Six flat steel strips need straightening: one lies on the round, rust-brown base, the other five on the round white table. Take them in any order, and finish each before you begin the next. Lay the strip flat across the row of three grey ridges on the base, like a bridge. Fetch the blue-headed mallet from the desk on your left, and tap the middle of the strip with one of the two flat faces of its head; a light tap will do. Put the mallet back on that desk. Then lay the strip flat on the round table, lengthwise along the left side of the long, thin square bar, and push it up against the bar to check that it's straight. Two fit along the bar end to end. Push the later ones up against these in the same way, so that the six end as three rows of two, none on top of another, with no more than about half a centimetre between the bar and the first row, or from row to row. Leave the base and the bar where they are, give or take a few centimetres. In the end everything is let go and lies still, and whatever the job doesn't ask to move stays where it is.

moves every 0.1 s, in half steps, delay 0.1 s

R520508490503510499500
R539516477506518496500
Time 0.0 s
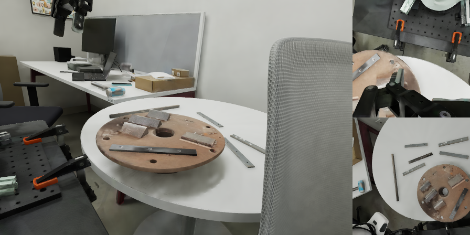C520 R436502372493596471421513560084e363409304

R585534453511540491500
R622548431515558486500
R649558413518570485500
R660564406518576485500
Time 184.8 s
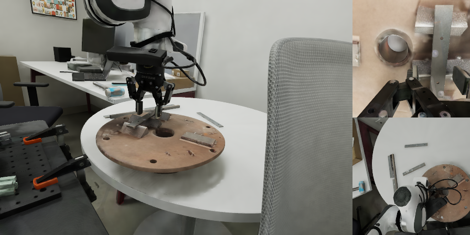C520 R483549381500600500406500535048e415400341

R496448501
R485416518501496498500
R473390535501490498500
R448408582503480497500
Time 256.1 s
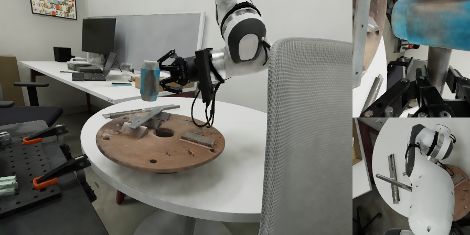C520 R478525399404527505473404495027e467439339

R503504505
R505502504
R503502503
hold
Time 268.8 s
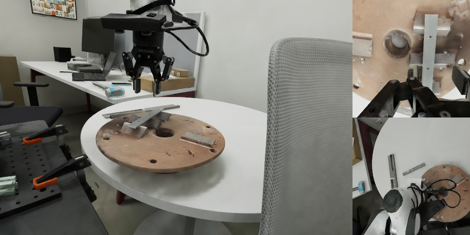C520 R482533379500600500405500532047e399397333

R503504503
R503504503
R503504503
R503504503
R503504503
R503504503
R503504503
R503502503
R505502504
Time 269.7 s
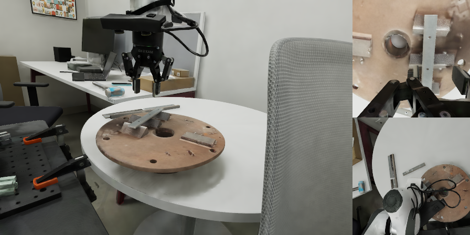C520 R482533379500600500405500532047e399397333

R505500504
R505500504
R503500503
hold
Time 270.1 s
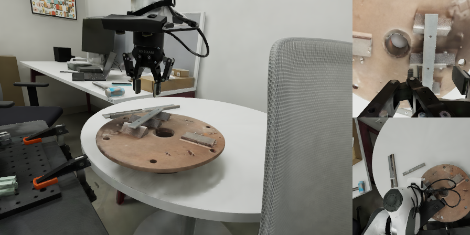C520 R482533380500600500405500532047e400397333

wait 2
R500520500
R499542502
R499562502
R498574499
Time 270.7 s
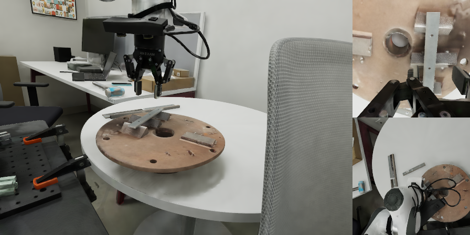C520 R483535380500600500405500532047e402397335

R496572499
R496562499
R497548497
R497536497
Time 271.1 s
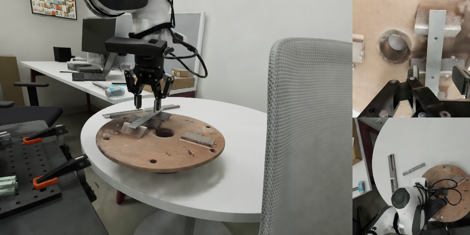C520 R483544380499600501405499532047e410398338

R497524497
R499518496
R499514496
R499512496
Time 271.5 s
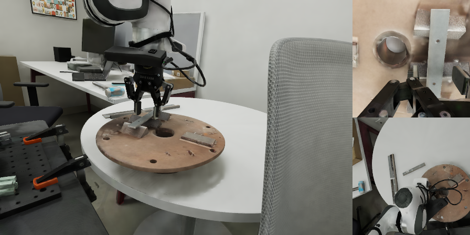C520 R482549380499600501405499532047e415399340

R499508496
R497504495
R499502496
R499500496
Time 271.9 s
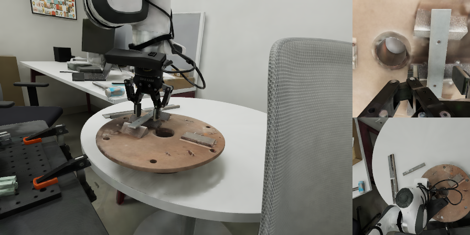C520 R482550380499600501405499532047e416400341

R497500495499500497460
R497500495498500499460
R495502496498500499460
R496500499498502499466
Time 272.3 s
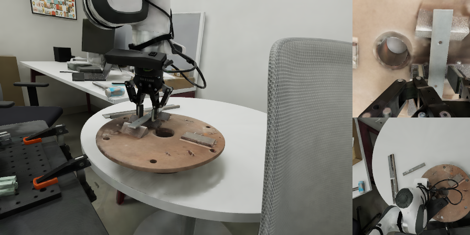C520 R483550380500600500405499532029e416400341

R496500499500502500476
R498500499500502500478
R498500499500502500478
R498500499500502500478
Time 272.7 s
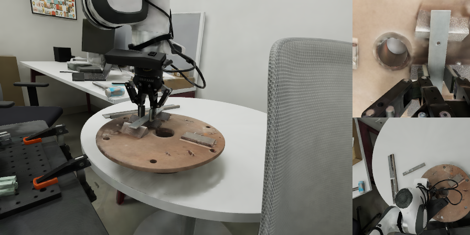C520 R483551380500600500405500532022e416400341

hold
hold
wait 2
R498476499
R497452501
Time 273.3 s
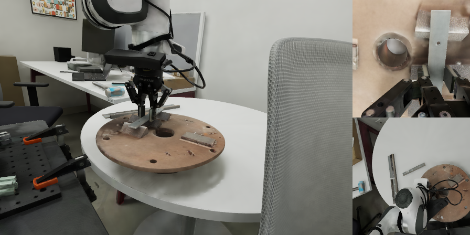C520 R483551380500600500405500533022e415400341

R497418520498502499490
R497390541499504497490
R496404596497510495490
R493428641494516492490
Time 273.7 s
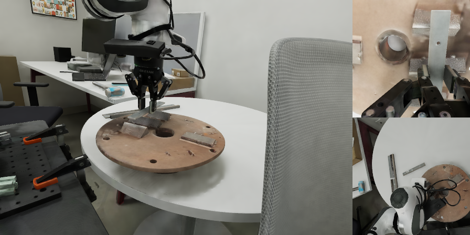C520 R482543382501600500406501535022e410399339

R491466678492520491490
R491496697490522492490
R496516707491524495490
R503528712491526495490
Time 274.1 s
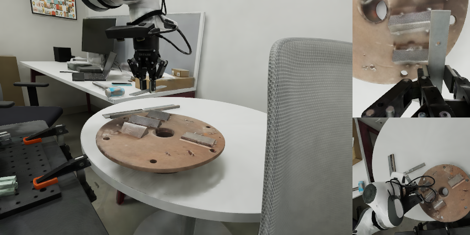C520 R480536402507600497410508543022e407398341

R511534714491528497490
R513536715489528494490
R514536718487528494490
R513534719487528494490
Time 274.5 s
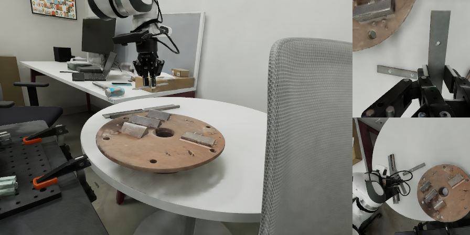C520 R477539434512599493418514556022e421406357

R513534719487528494490
R516534718486528491490
R518540712487528489490
R517548710487528489490
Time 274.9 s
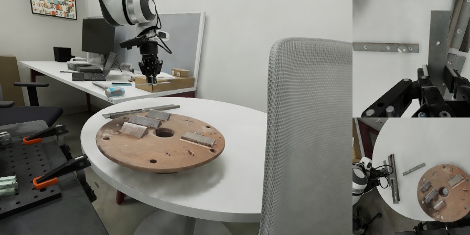C520 R476542464514598487428519567022e429419375

R515574678488522492490
R517596653490518492490
R519610608491512495490
R519616570493508496490
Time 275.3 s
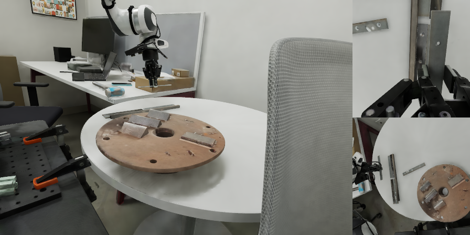C520 R476551487516597482437524574022e430440393

R516598541492502497490
R513576525494500498490
R506546519
R503526516
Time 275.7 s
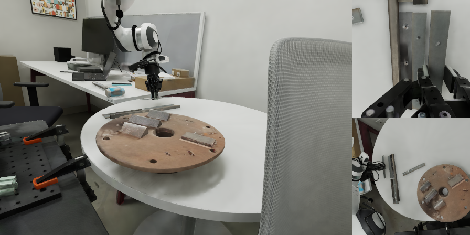C520 R478567492516597480439526575022e431456400

R499514515
R498510512497496497490
R498506512495496496490
R499504510495496496490
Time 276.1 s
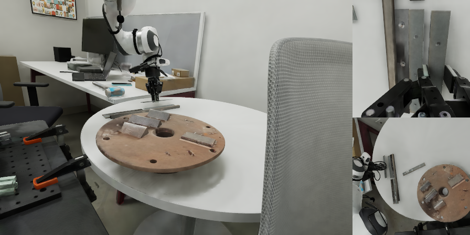C520 R478570493516597480440526575022e432459401

R499502510
R497502508
R496502505
R496502505
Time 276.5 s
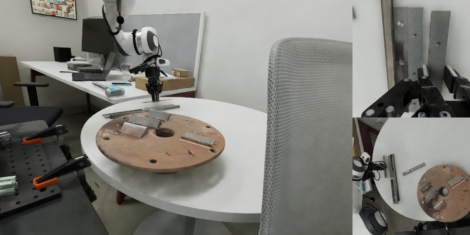C520 R478570494517596480440526575022e431460401

R497500503
hold
hold
R503500499
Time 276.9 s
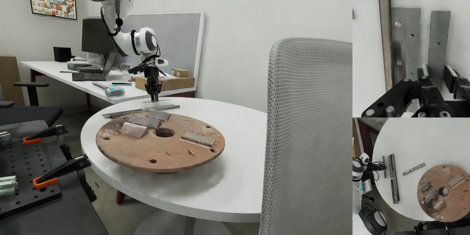C520 R477570494518596478439529574022e430462403

R503500499
hold
hold
hold
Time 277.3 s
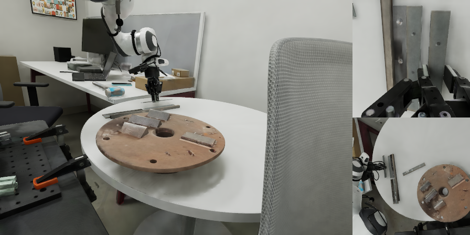C520 R478570494518596478439529574022e430462403

hold
R499508497
R499514497
R501518498
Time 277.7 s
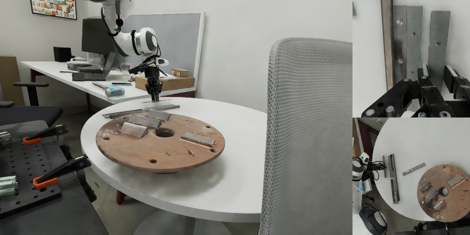C520 R478571494518596478439529574022e430463403

R500520500
R501516503
R503512505
R502508507504500501514
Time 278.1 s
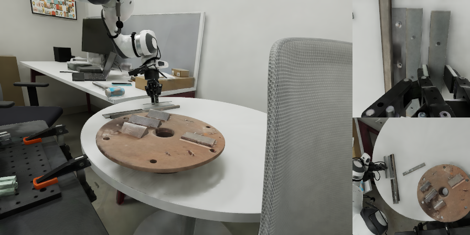C520 R478573493518596477439529573022e430464403

R502504507504500501509
R502504507504500501509
R503504505
R501506504
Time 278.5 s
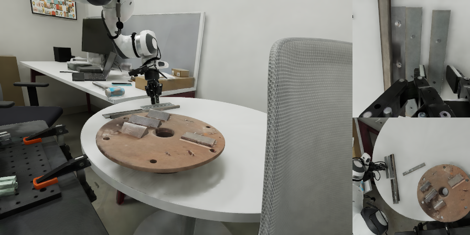C520 R478573494518596477439529573031e430464403

R501506504
R499506504
R499504504
R497502501
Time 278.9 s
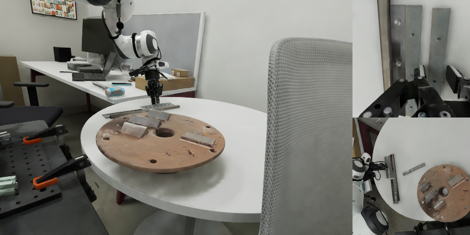C520 R478573494518596478439528574031e430464403

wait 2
R500504500
R500504500
R503506499
R505506497
R508506494
R509506492
R512506489
R515506488
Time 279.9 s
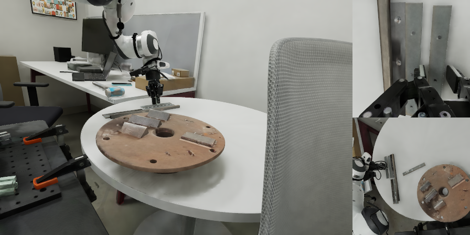C520 R479573494517596479438527574031e431464403

R513506485
R512506483
R511506480
R511506478
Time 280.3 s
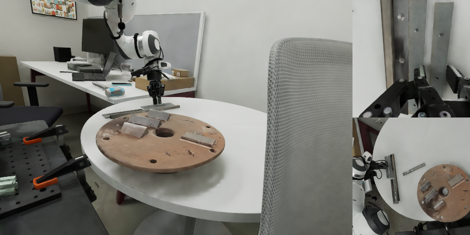C520 R481574494517596479438527574031e431465402

R509506480
R507506479
R504506480
R503506480
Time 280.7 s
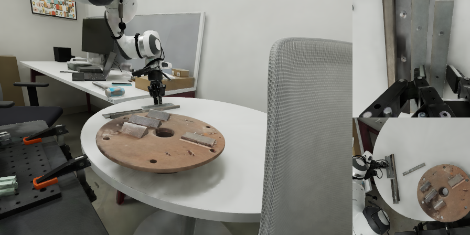C520 R482574494517596480438526574031e432464402

R503506480
R503506480
R503506480
R503504480
R502504482
R501504484
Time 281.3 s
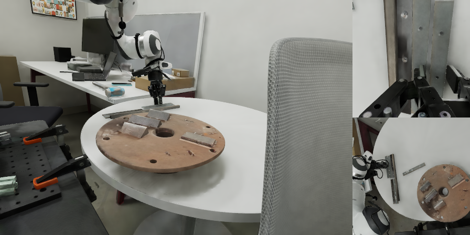C520 R482574493517597480438526574031e432464402

R500504487
R499504491
R497504495
R499504496
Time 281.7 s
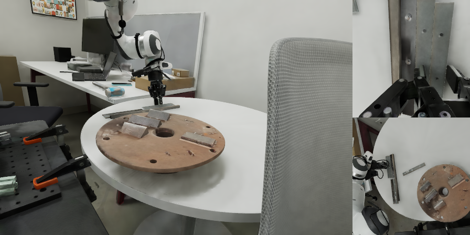C520 R482574492517596479438527574031e432462401

R499504497
R499504497
R499506497
R499504497
R499504497
R499506497
R499504497
R499504497
R496496499
R495486503
R495464503
R495442503
R500408494501508498510
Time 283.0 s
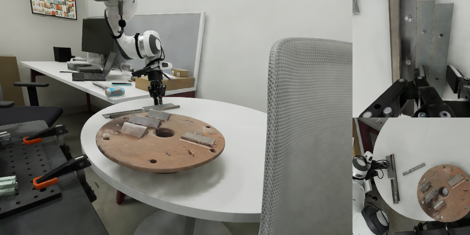C520 R482573491517596479438527574031e432461401

R504376489503514499510
R511380466506534500508
R511398449510550501500
R513432429515566501500
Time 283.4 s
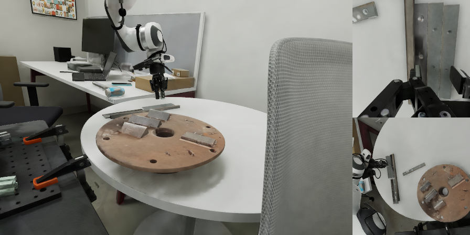C520 R485563488516596478444527578041e433453398

R514458418517574499500
R514472418522578499500
R514476418522578499500
R513472422522578499500
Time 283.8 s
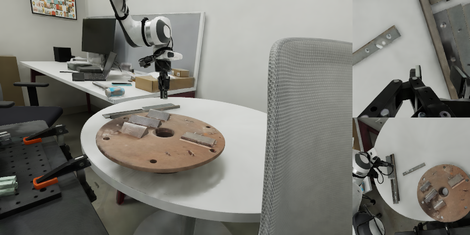C520 R490561473509598480475522594041e436442391

R512470426522578499500
R513468430522580497500
R514466433522580497500
R516466434522578497500
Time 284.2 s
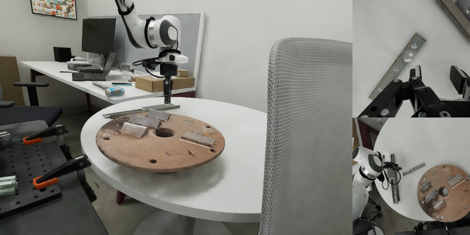C520 R495562458502599485513515598041e437433384

R517468436524578497500
R515468448522570497500
R514468458520562498500
R508466482516548497500
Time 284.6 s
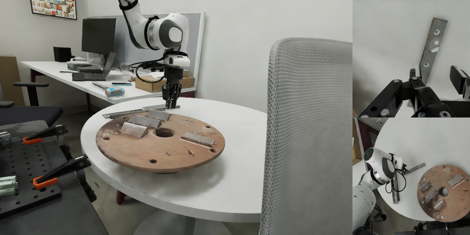C520 R499563443499600493548507587041e438426377

R506464500513536498500
R501464522511524497500
R499466534509514497500
R501468540508508496500
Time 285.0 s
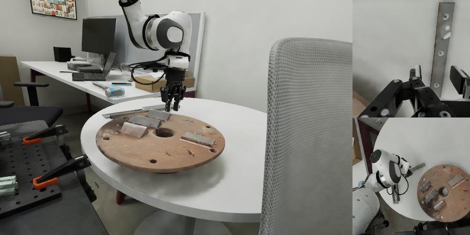C520 R500562436498600496562504578041e437423373

R503468543507506498500
R504468544507504498500
R504468546507504498500
R505472542507502498500
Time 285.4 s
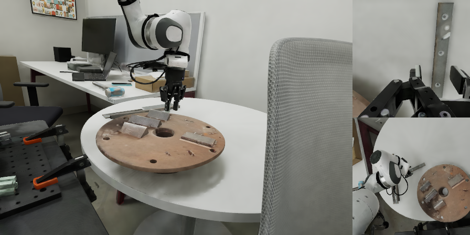C520 R499561437499600497564503577041e437422373

R503480535
R502492520
R502502507
R500506500
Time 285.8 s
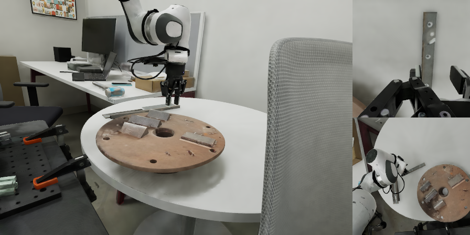C520 R500558442500600501564499577041e436421372

R501508498
R501508498
R501506498
R503506499
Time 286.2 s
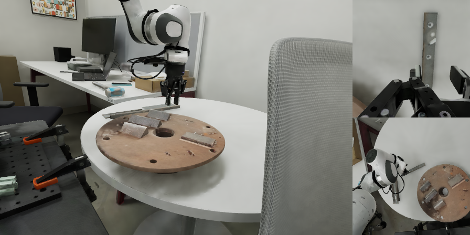C520 R500558442500600500564500576041e436421372

R502504501
R502504501
R503502499
hold
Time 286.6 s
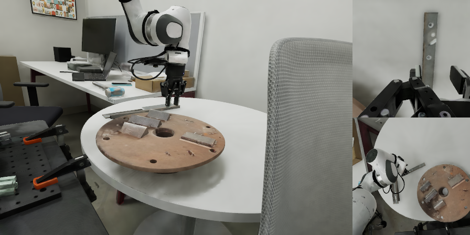C520 R500558442499600500564500576041e436422373

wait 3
R501518498
R500540500
R500556500
R501562504501498498500
R504554508
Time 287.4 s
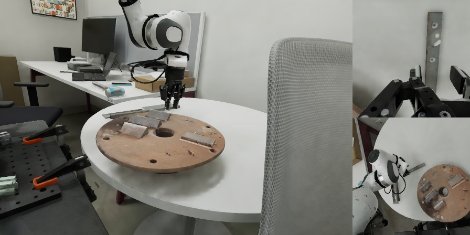C520 R499563441498600499564502576041e438424374

R506546508
R508536509
R508528509
R508522509
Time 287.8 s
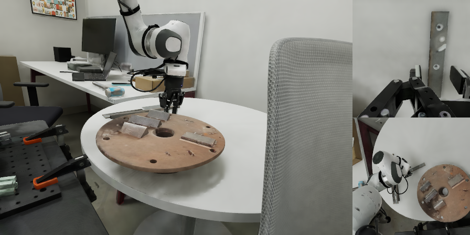C520 R499570441498600498564502576041e440427377

R506522508
R506518508
R506516506
R506516506
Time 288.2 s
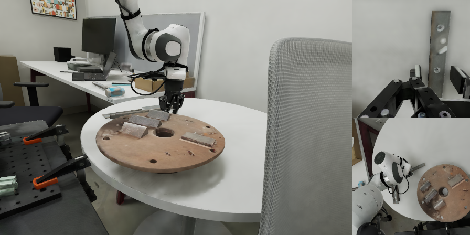C520 R499573441498600499564502576041e441429378

R506514506
R504514506
R504510508
R504506506
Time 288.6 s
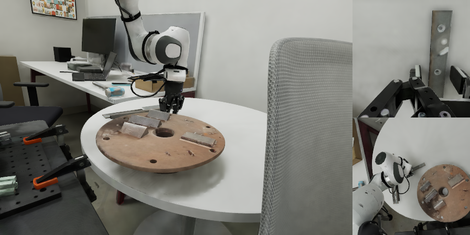C520 R499574441498600499564502576041e441430378

R506504508
R504502508
R504502506
R503502505
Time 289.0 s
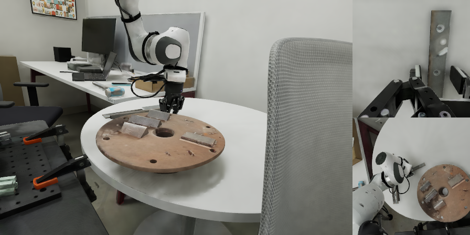C520 R499575441498600499564502576041e441431378

R501502503501498498460
R500502500501498498460
R501500498500498500462
R499502496500498500471
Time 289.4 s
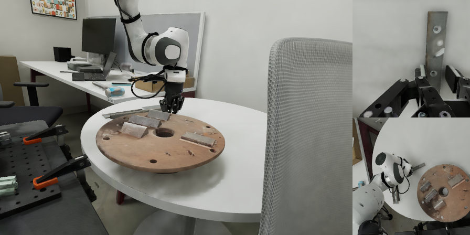C520 R500575442500600500564500577026e441431379

R499502496500498500477
R499502496500498500477
R499502496500498500477
R499502496
R497502495
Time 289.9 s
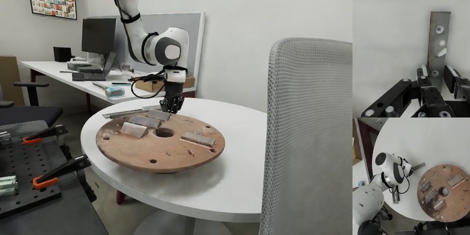C520 R500575442500600500564500577024e441431379

R497502495
R497502495
R497502495
R497502495
R497502495
R497502495
R497502495
R497502495
R497502495
R497502495
R497502495
R497502495
R497502495
R497502495
R497502495
R497478495
R497454495
R497400495
